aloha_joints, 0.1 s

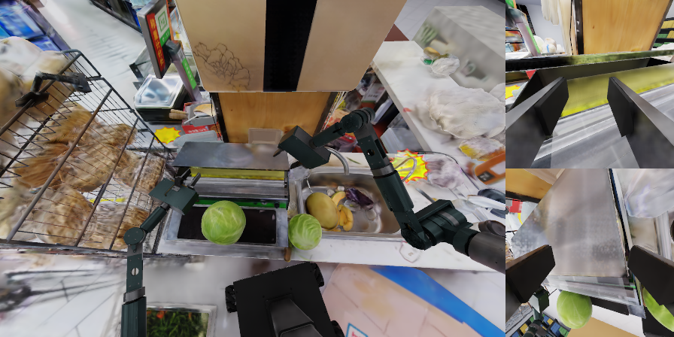R joints -51 93 77 -79 23 94 58, 655 -101 254, 30 38 -88, -54 -69 -48, 79. L joints -96 -94 90 -93 -60 42 64, 705 273 204, 79 -59 -17, -60 -80 1, 41. Torso joints 213. Base. Camera 324 91 806, 50 -9 -86, -22 -97 -3
[-1.682, -1.634, 1.562, -1.616, -1.051, 0.732, 1.109, 0.52, -0.896, 1.624, 1.335, -1.384, 0.406, 1.632, 1.015, 0.99, 0.213, 0.000, 0.000, 0.000]

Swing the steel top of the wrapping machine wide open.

[-1.740, -1.634, 1.573, -1.546, -1.055, 0.715, 1.117, 0.51, -0.907, 1.622, 1.345, -1.396, 0.422, 1.621, 1.010, 0.99, 0.213, 0.000, 0.000, 0.000]
